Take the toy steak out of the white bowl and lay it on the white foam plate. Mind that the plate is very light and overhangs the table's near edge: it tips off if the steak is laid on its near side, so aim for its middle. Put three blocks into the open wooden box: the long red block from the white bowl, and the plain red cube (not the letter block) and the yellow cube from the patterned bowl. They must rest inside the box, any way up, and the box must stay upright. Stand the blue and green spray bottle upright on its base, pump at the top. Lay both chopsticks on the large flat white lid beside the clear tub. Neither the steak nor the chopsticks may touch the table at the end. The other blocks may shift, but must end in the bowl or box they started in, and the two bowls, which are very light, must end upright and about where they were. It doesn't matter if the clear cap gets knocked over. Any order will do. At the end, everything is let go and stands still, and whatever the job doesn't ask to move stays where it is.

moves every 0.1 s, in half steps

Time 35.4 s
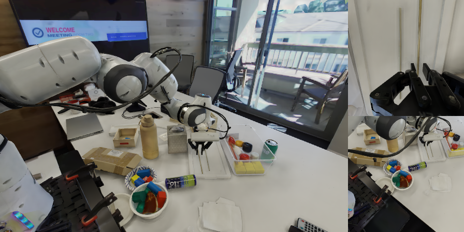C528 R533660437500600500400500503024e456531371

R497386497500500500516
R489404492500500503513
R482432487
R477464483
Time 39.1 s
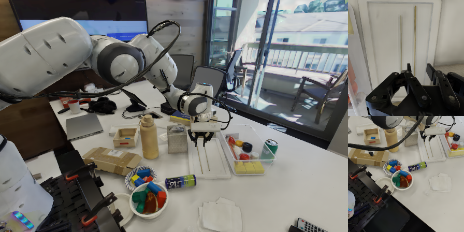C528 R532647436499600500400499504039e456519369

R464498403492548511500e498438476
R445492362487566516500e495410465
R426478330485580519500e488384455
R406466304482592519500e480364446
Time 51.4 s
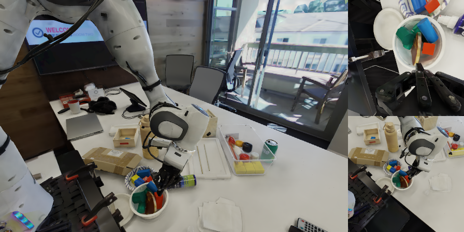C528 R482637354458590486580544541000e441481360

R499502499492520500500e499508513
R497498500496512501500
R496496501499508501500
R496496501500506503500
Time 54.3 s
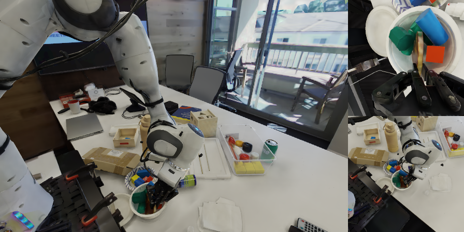C528 R477652352455588486582547531014e446492365

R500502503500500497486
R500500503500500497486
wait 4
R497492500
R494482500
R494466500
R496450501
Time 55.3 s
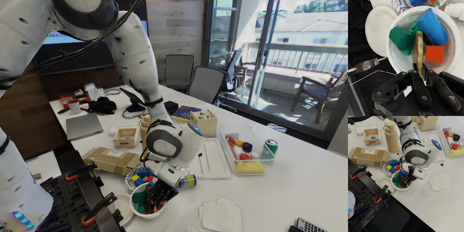C528 R477652352455588486583547531014e446491365

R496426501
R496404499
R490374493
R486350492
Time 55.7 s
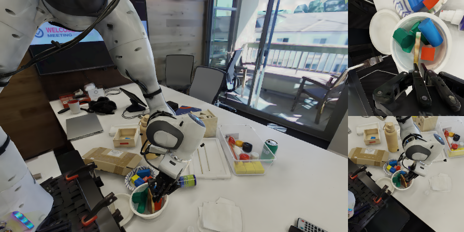C528 R479642353457590487583544533007e442484362

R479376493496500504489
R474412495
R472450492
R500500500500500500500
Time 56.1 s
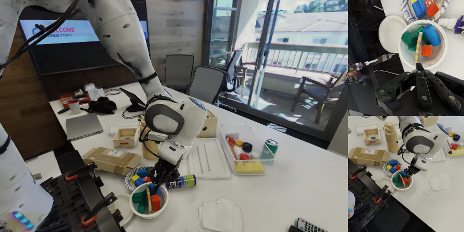C528 R479631354458590489584544534000e436476358

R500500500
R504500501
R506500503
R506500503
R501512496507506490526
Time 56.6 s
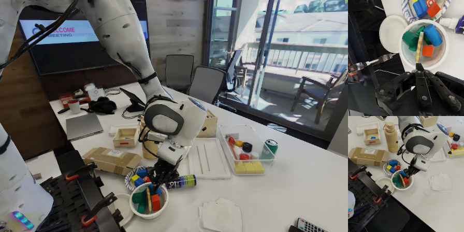C528 R479631354458590489584543533002e436476358

R498524490513510482526
R490532485518514476523
R481532479521516473514
R481528479522518472506
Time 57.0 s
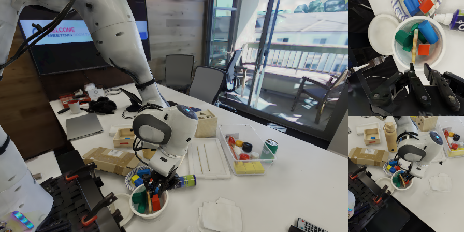C528 R479637351469595498591531530027e437476356

R481524482524518470500
R483524489518512479500
R484526496511506489500
R490530504506500494500
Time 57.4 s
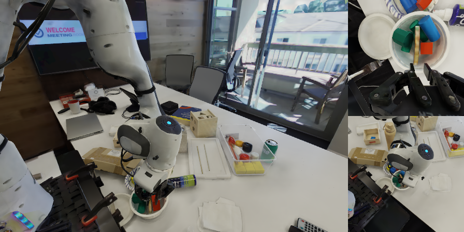C528 R476642349478597508595519525027e441476351

R494538509
R494548509
R494554506
R499556504
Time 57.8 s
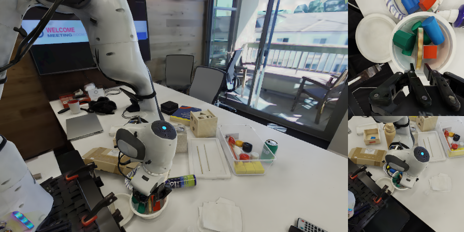C528 R474647350479597508595518526027e444479352

R501554504
R506542503
R509528503
R509518503
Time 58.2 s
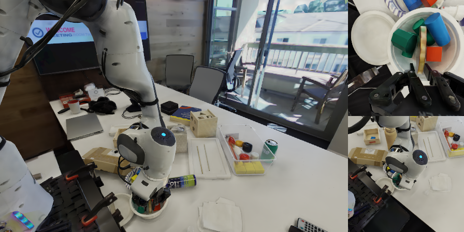C528 R473652350479597507595519526027e447483352

R510512504
R510508504501500499474
R509508503501500499474
R507508501501500499477
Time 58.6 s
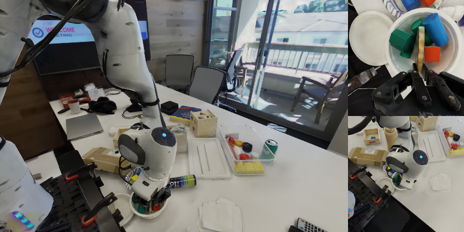C528 R474652350479598508595518526014e447483352

R503508500500500500486
R503506500500500500486
R503506500500500500486
R501506501
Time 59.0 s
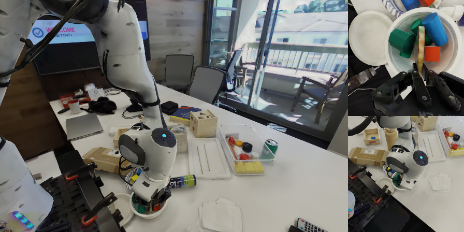C528 R474652350479597508595518526014e448484352

R501506501
R500506500
R500506500
R497496500
R493486499
R493470499
R493454499
R493428499
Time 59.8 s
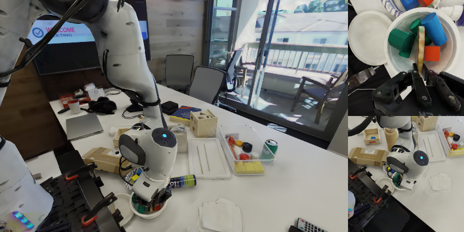C528 R475651350480598509595517527014e447482352

R490404499
R484370502
R479344504
R472370506501504504490
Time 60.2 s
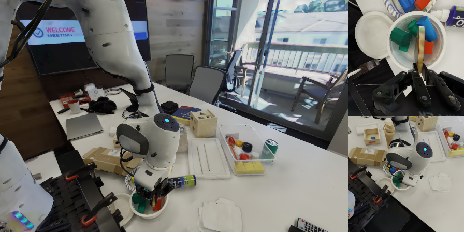C528 R478639349481598507595516527014e439474351

R465406507504504504490
R460444506503504506490
R462470499501502507490
R469480497499502507490
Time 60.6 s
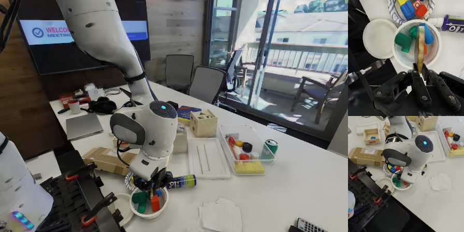C528 R476631350481598509595516527014e431468347

R473482499499502507490
R482482502
R487482504
R494488503
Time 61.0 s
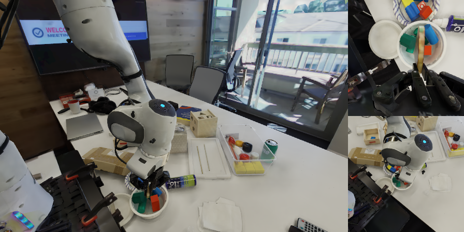C528 R473630350479597508595518526014e430466347

R499492501
hold
hold
R501504499
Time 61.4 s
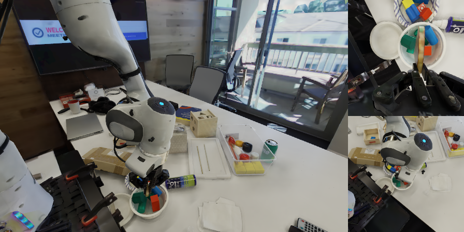C528 R473629350479597509595518526014e428465346

R501506499
R501506499
R501506499
R501506499
R503506500
R501506499
R503504500
R503504500
R503504500
R504502501
R504502501
R506500503
R504500501
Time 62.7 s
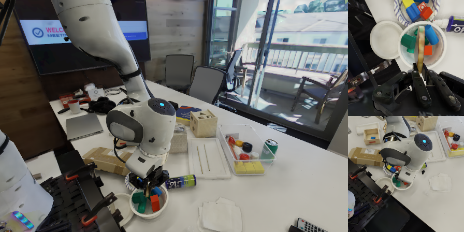C528 R473629350479597508595518526014e429466346

hold
hold
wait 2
R486484503487492499490
R472468506473484499490
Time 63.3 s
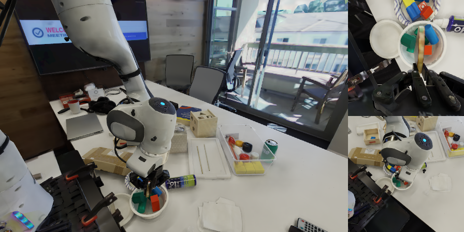C528 R473629350479598505594519528014e428466347

R452470512463478497490
R431474522459476499490
R418488523459476499490
R417500516458476500490
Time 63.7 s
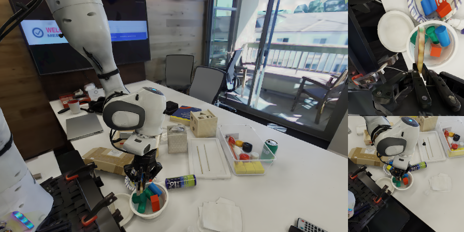C528 R465627353481596481590525536014e420465354

R422512511456476499490
R432522503453476499490
R441532498452474498490
R449538495449474498490
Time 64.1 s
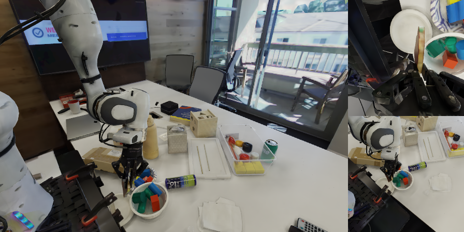C528 R453630356485590459584534542014e413468366

R459544496449472498490
R466546500449472498490
R483536500462480496490
R489536500467484496490
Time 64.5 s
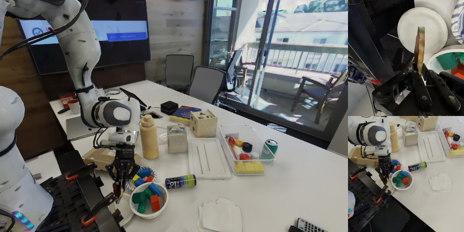C528 R446637357492579439579542545014e406477380

R491532497472486497490
R491528497473488499490
R493520499477490497490
R497518500484494499490
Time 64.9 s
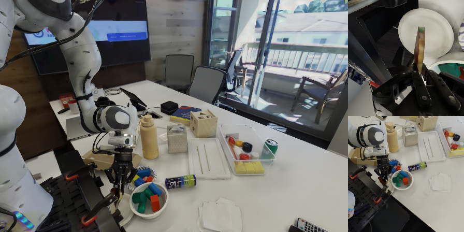C528 R444642357496572431576547544014e403485388

R500516500490496499490
R501514499493498499490
R500512497
R499514499
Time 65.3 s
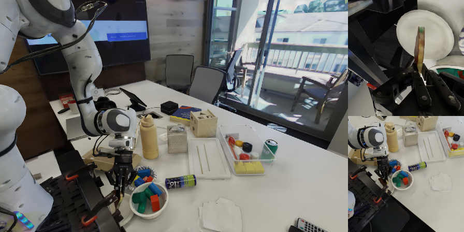C528 R444645357498570429576548545014e402489391

R497516500
R497512500
R497508500
R497504500
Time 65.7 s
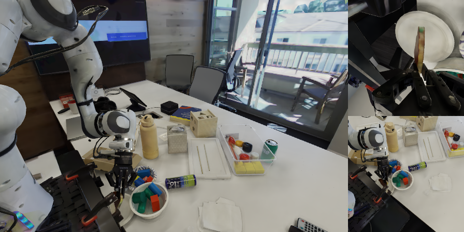C528 R444646357498569428576548545014e402491392

hold
hold
hold
hold
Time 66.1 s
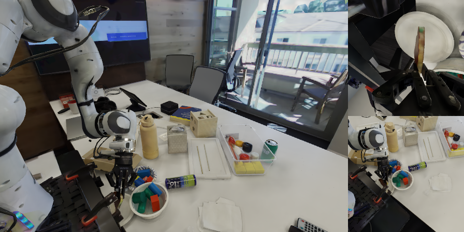C528 R444647357498569428576548544014e403491392

hold
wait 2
R499506501
R499514501
R500520500
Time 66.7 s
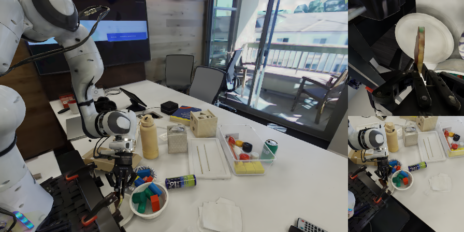C528 R444647357497570428576548544014e403492392

R501526499
R503526497
R504524499
R504520499
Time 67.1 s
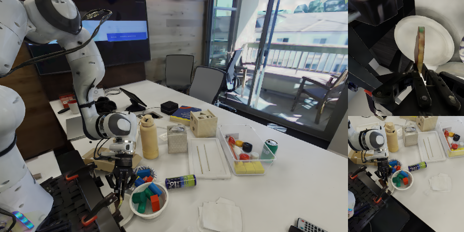C528 R443649357497569428576549543014e404493393

R506514500
R506512500
R506510500
R504508499501500499516
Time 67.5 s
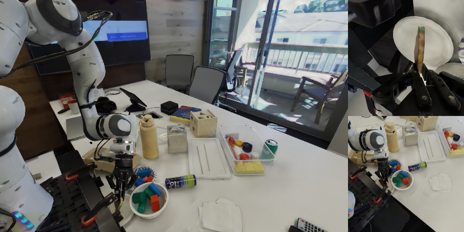C528 R444650357497569428576548543014e404494394

R504508499501500499516
R501506499501500499516
R503504500500500500508
hold
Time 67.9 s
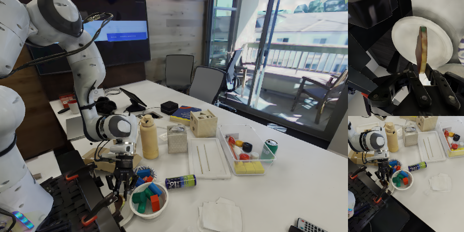C528 R444651357497570428576548543030e404495394

hold
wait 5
R499490504
R499484513
R499472521
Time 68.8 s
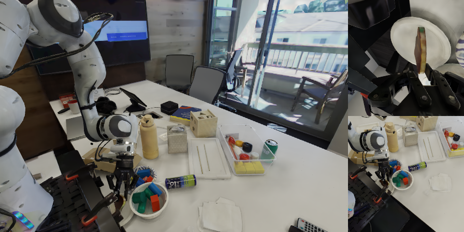C528 R444651358497570428577547543030e404495394

R499460527
R497438531
R497420531
R499390527
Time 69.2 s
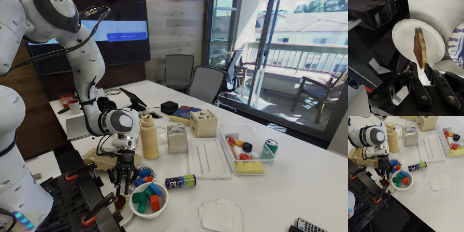C528 R445646362496569428577548542030e403491392

R500368520
R523354505
R544348493
R566354478503496503508
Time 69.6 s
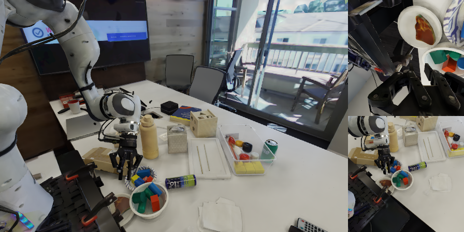C528 R450628365497569427577547542031e401479383

R582360471503498503508
R555400475503498503506
R525438483
R500470492
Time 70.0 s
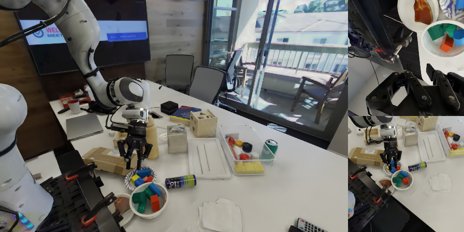C528 R460615363496570429578547542038e403471374

R491484492499494501500
R491488492499494501500
R491488494
R496490499
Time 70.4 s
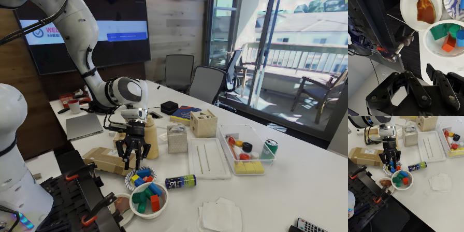C528 R459615362497569428576548543038e403470373

R499490499
R501494499
R503496500
hold
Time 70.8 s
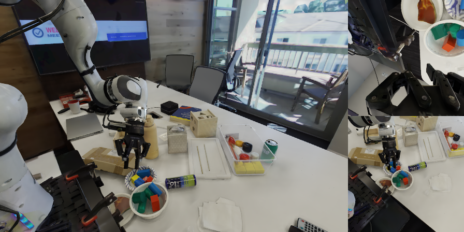C528 R459613362497570429576548544038e403469371

hold
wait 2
R514494497511506494500
R528486494524512493500
R541504493538516490500
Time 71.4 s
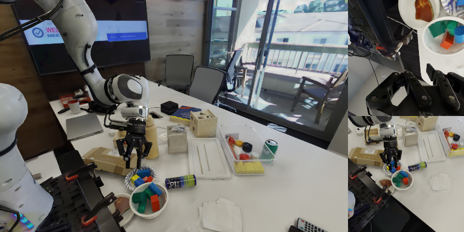C528 R461612361497573432579544544038e403468369

R544524493547520490500
R540544494551522491500
R537556494551522491500
R533564498551522491500
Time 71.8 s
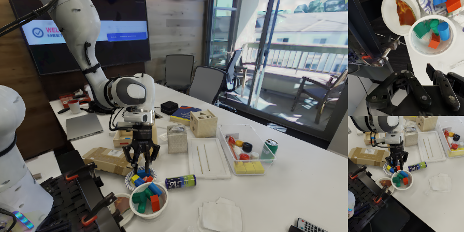C528 R468618359496587451585529543038e409465363

R531566500551520491500
R531570503549520492500
R533572501548520491500
R535572498544520490500
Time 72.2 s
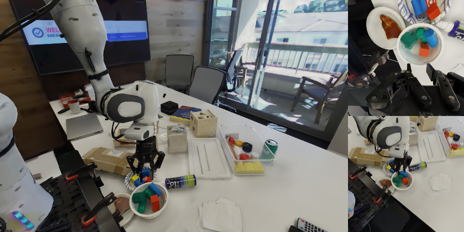C528 R472627360495597475591515539038e417466359

R535568493539518488500
R528558491531514491500
R523552491523510494500
R517546494516506496500
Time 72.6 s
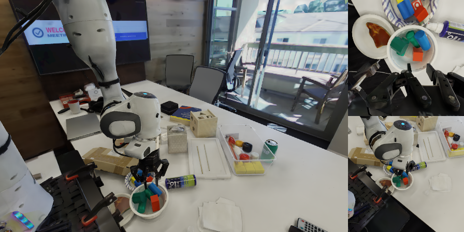C528 R476633359498600491594505534038e428469355

R514544497513504496500
R511542500510504496500
R510542498508504497500
R510540498507504499500
